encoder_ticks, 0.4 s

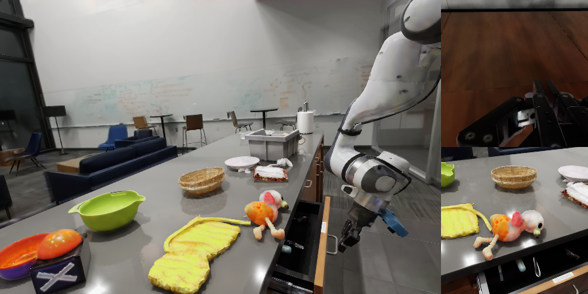R joints -14 26 9 -145 91 162 -135, 411 -18 -111, 22 35 -91, -65 75 13, 9. Camera -25 573 404, 90 -37 -21, -39 -92 -8
1888,2338,2149,400,3079,3888,515,9

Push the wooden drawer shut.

1929,2404,2180,513,3203,3895,449,9
